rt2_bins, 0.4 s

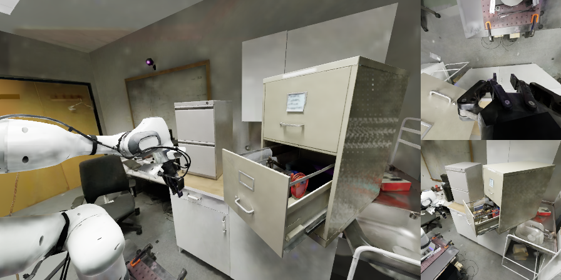R 290 -55 266, 11 -14 -98, 13 98 -12, 36. Camera -85 -494 639, 81 54 -24, 54 -84 -5

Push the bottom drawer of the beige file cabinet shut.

0 147 44 130 127 86 91 226
